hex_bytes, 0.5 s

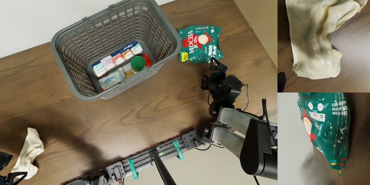R 342 678 266, -3 41 91, 1 91 -41, 104. L -495 657 -180, 8 99 14, 96 -4 -29, 94. Camera 776, 1 98 21, 100 -1 0

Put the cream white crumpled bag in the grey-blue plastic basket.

8007FB80080C8028040008057EC846800800800000
